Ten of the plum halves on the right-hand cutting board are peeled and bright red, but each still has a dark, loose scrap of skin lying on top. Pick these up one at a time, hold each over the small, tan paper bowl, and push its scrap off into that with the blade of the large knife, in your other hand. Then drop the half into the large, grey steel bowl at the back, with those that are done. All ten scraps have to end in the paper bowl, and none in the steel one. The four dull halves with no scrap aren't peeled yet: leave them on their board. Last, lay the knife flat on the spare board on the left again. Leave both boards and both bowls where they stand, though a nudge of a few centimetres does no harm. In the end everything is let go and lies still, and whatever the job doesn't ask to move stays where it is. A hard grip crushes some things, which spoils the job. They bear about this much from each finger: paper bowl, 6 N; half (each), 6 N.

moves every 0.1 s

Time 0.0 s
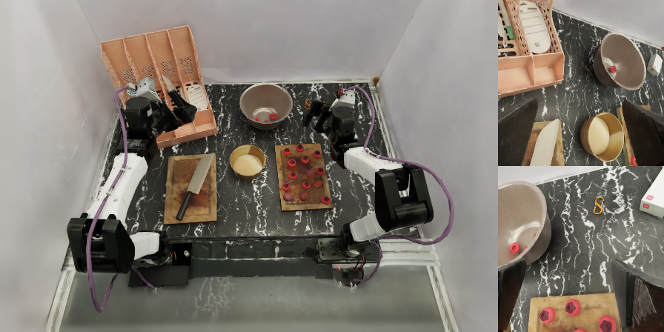C561 R559700413491528596596529501091 L447676398525532591585448495091

R499501499497501501460 L500503496497501501460
R499502498495503502460 L500506491495502503460
R498503497491505503462 L500511484491504505470
R498499498489507504488 L500511479489506507500
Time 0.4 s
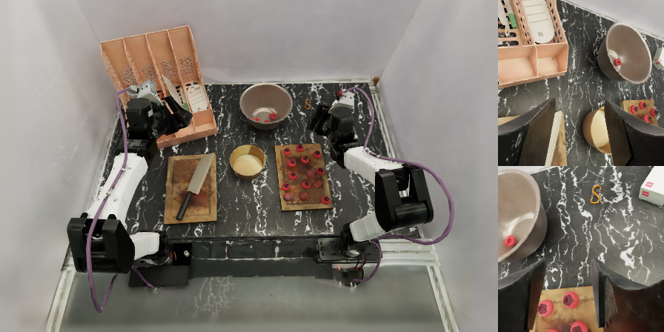C561 R559703412492535593596529497046 L447681395525540588586449498051

R496494499489509505493 L500509476487507509500
R497494499488510505500 L501505474488509509500
R498499497486511505500 L501502473488509510500
R500502496485512505500 L502506471487510510500
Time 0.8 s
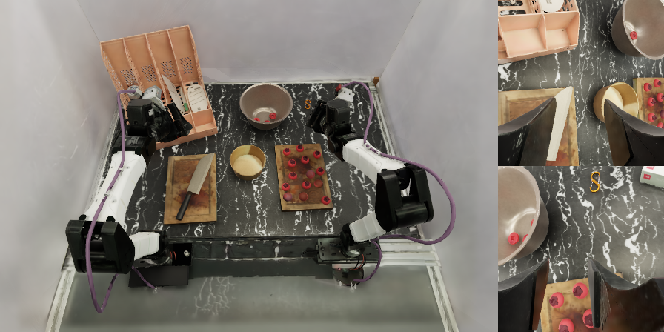C561 R557702411496545589594533488042 L446686388526555580590456501050

R500504496484512505500 L502508470485511510500
R500506494483512505500 L501510469484511510500
R500506494483512505500 L502512468482511511500
R500506493483512505500 L503517467480512511500
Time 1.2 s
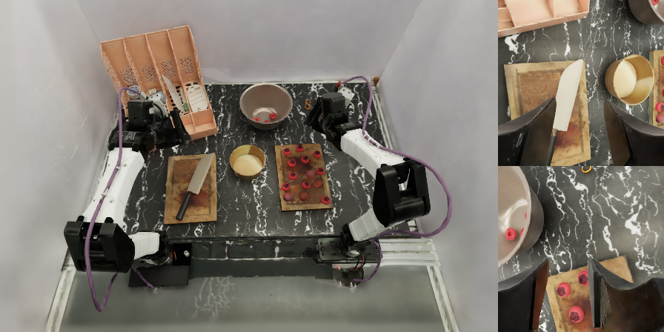C561 R557704410500559581590534475042 L446690380526569568593464501050

R499506493482512504500 L503520465478512512500
R499506492482512504500 L500522464477512513500
R499506492482513504500 L499522464477512513500
R499507490481513504500 L498521464477512514500
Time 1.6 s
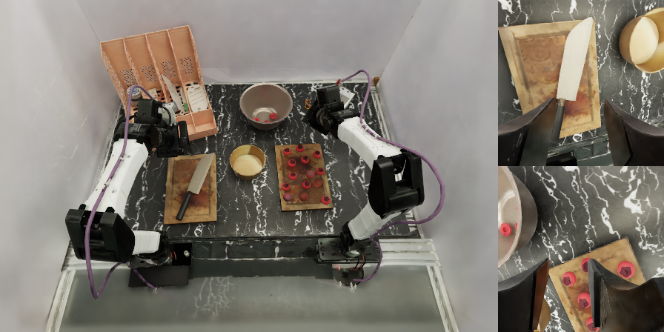C561 R555705409504571570586533461042 L447697371524585547596474498050

R500508489481513504500 L497521464478511514500
R499508489480513504500 L496520464478511514500
R499509488479513505500 L495521465478511514500
R498509488478513505500 L495521466477511514500
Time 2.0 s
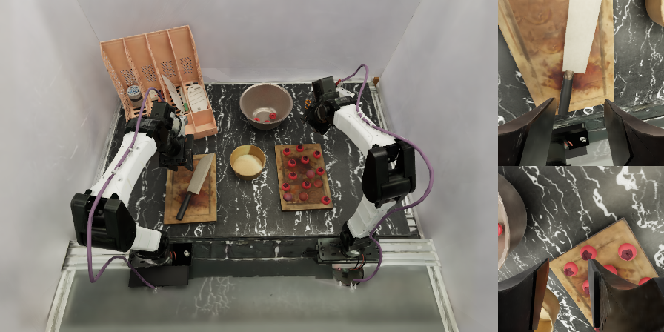C561 R555708408507583555580529447042 L447705361517595524598484493050

R497511486477514506500 L495522467477511514500
R496512484476514506500 L495522467477511513500
R496514483475514507500 L494524468478511513500
R497515482474515507500 L494526468477511513500
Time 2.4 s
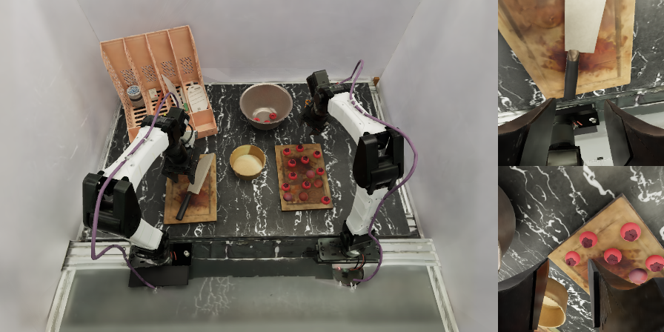C561 R552712407507593536572521434042 L447713354508600503599493486050

R499516482475514507500 L493530472478511513500
R502515483477514506500 L492531475479510513500
R502512484480512505500 L492527479482509511500
R502506487485510504500 L492517484487508508500
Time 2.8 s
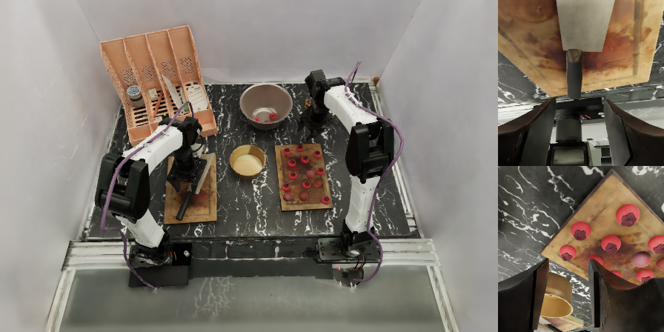C561 R551718404505598517564510424042 L447723349498599485598499479050

R501506489487509503500 L494507488492505505500
R502507490488508503500 L495500491495504503500
R503508492489508503500 L496498491496503503500
R503508493489507502500 L496498491496502502500
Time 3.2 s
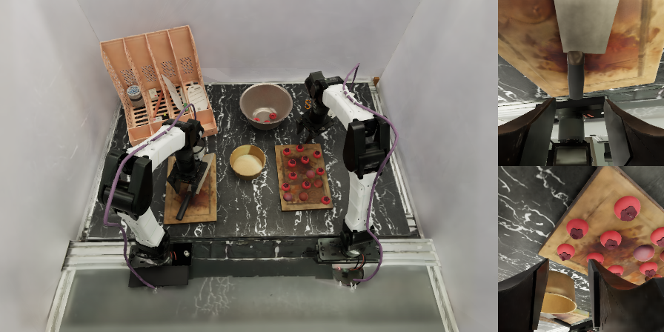C561 R551721403502600508559505420042 L446724349496598482597500477050

R503507493490507502500 L496498491496502502500
R502505494491506502500 L496498491496502502500
R502505493491506502500 L497497491496502502500
R504503494492506501500 L497497491496501502500
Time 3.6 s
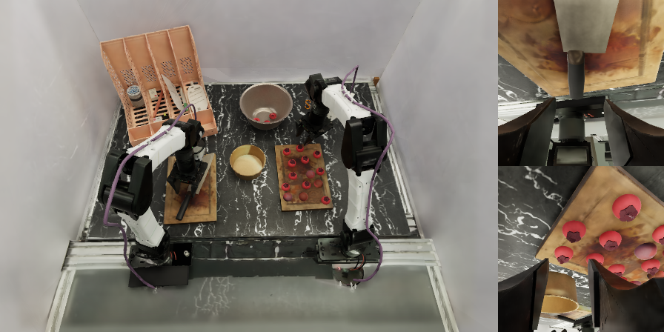C561 R551724402500600502557501418042 L446724348495598482597500476050

R504500496495504500500 L497497492496501502500
R505498497497503499500 L498498494497501501500
R504496497498502499500 L498499496
R504496497497502499500
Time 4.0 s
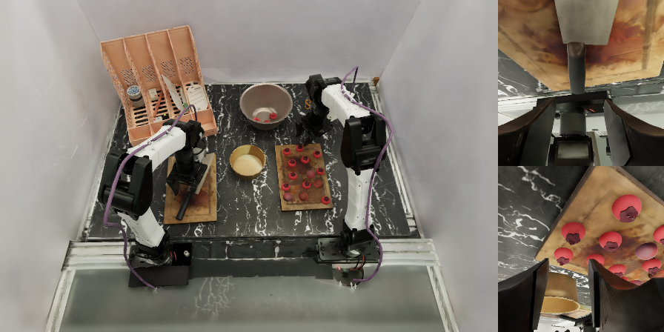C561 R551725402500600501556501417042 L446723346494598479597501475050

R504496497497502499500
R504496497497502499500
R504497497498502499500
R504500496498502499500
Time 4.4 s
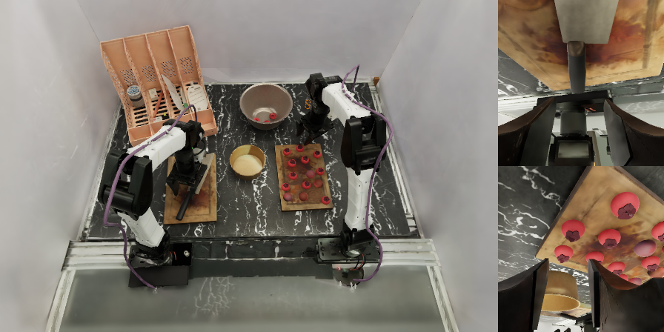C561 R551724402500600500555500416042 L445723346494598479597501475050

R503501497
R502501498
R501501499
hold
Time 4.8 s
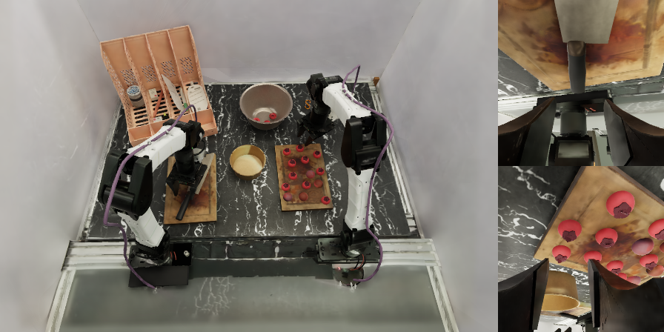C561 R551724402501600499554499416042 L445723346494597479597501475050

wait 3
R500516503 L500514506501499500500
R500530507502499500500 L499527512503497499500
R500536506 L499533511502497499500
R500534505 L500532511503498499500
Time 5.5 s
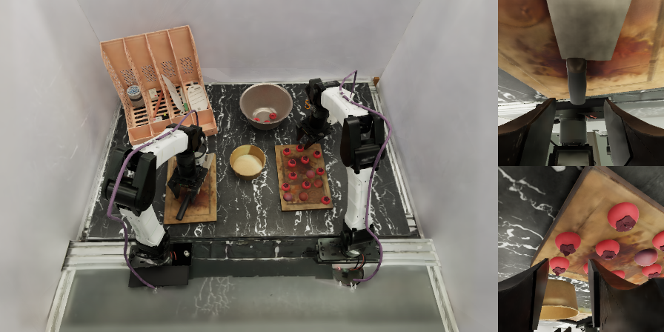C561 R552731401501600497554497416042 L445730346493597477597501475050

R500524506502499500500 L500524511504498499500
R499517508503499501500 L500520510504498499500
R500515505 L499515508503498499500
R501516501501499500500 L499513506
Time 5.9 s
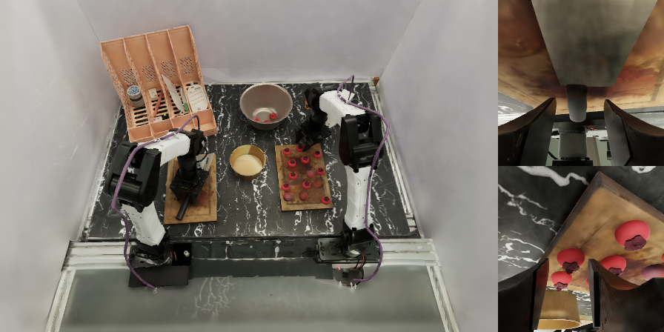C561 R551735402501600498554498416042 L445736346493597477597501475050

R501512499 L499508505
R500508501 L499505506
R500506501 L499503506502499500460
R500505501 L499502505502499500460
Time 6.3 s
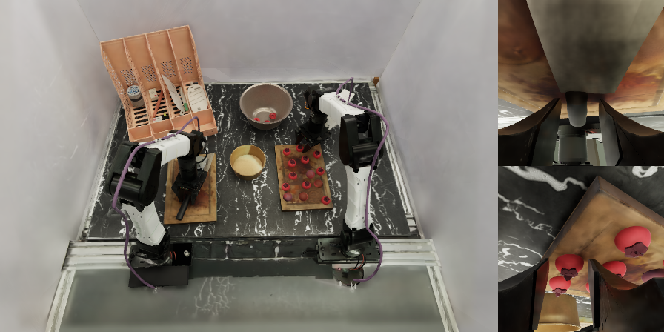C561 R552737402501600498554498416042 L445737347493597478597501475030

R500505500 L499502505501499500461
R500505500 L499502505501498499479
R500504500 L499502505501499499479
R500503500 L500502505501499499479
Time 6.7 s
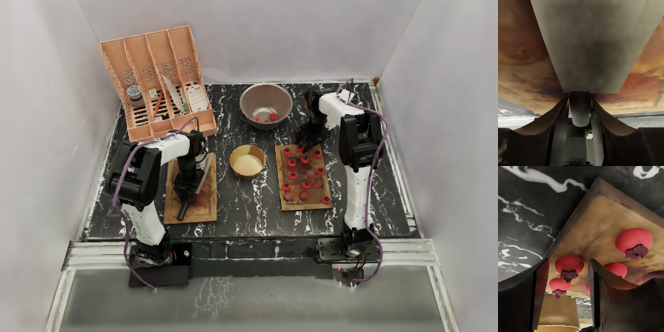C561 R552737402501600498554498416042 L445737347493597478597501476021

R500503499 L500489505504502502490
R500503499 L501476506507506504490
R500503499 L501462509511510507490
R500503499 L501448511515513509490
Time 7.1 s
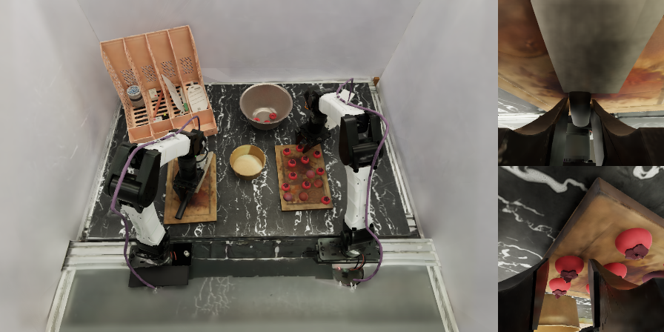C561 R552737402501600498554498416042 L444734348489598482596506472021

R500503499 L502448511514512508490
R500503499 L499447511514513510490
R500503499 L496448510513514512490
R500503499 L496448513515517514490
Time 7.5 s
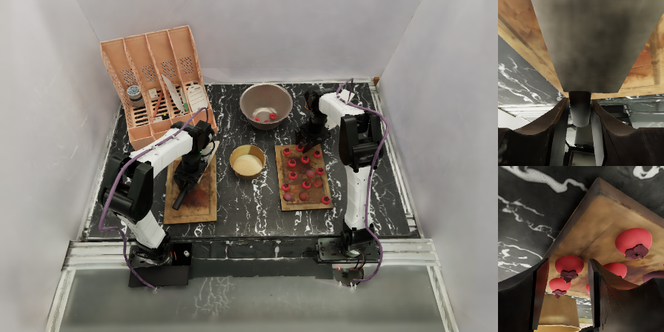C561 R552737402501600498554498416042 L446722352480598497591518462021

R500503499 L497445516518518514490
R500503499 L496447520519519514490
R500503499 L494449521520518515490
R500503499 L494452524520518516490
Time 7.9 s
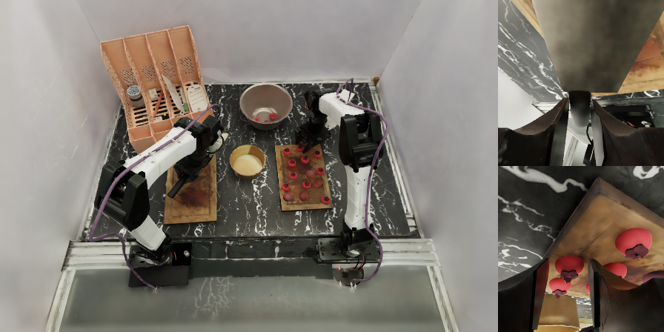C561 R552737402501600498554498416042 L446711357470594515580534450021

R500503499 L495453525521518516490
R500503499 L496454527522519515490
R500503499 L497455529523519514490
R500503499 L497457530524519514490
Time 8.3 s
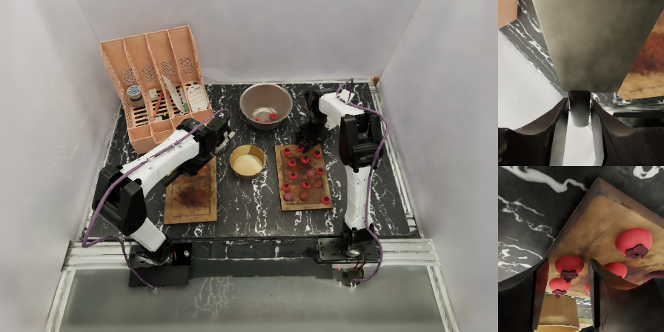C561 R552737402501600498554498416042 L445704362461586533564550442021

R500503499 L499459532526519513490
R500503499 L500463532526518513490
R500503499 L500467530525518513490
R500503499 L501469529524516512490
